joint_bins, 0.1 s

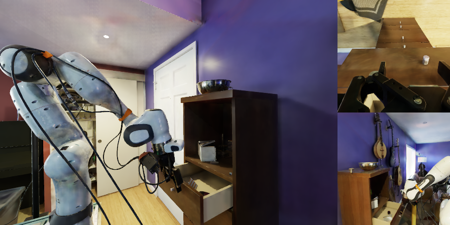R joints -7 -29 -15 -168 -4 154 -19, 370 -115 188, 26 1 -97, -5 100 0, 86. Camera 93 -622 511, 45 89 0, 89 -45 -1

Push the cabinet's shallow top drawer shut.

128 128 128 128 128 128 128 254
